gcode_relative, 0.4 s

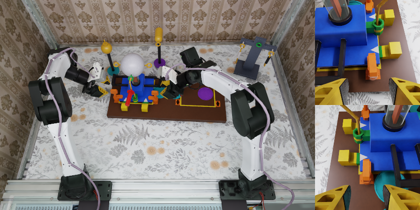R 385 3 120, 5 76 -65, 100 -7 0, 35. L 404 246 111, -4 -76 -65, -100 7 -2, 44. Camera -171 2 959, 50 3 -87, 0 -100 -3

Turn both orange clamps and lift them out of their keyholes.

T1 G91 G1 X0.0 Y0.0 Z0.0 A0.0 B0.0 C0.0 S36.1
T2 G91 G1 X-0.6 Y0.2 Z-0.1 A0.0 B0.3 C-0.2 S43.5
